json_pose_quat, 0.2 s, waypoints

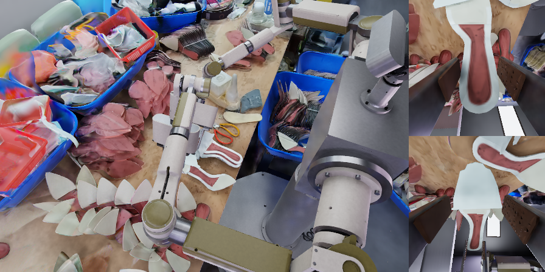R 487 -1 140, -7 81 -59, -99 -14 -7, 70. L 464 153 242, -3 33 -94, -100 -2 3, 52. Camera 175 547 1073, 24 -53 -81, -91 -41 0
{"right": {"position": [0.487, -0.001, 0.140], "rotation": [0.321, -0.683, 0.573, 0.321], "gripper": 0.070}, "left": {"position": [0.464, 0.153, 0.242], "rotation": [0.109, -0.703, 0.690, 0.131], "gripper": 0.052}}

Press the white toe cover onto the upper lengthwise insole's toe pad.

{"right": {"position": [0.489, -0.010, 0.152], "rotation": [0.281, -0.711, 0.583, 0.276], "gripper": 0.077}, "left": {"position": [0.464, 0.155, 0.244], "rotation": [0.083, -0.707, 0.695, 0.100], "gripper": 0.026}}
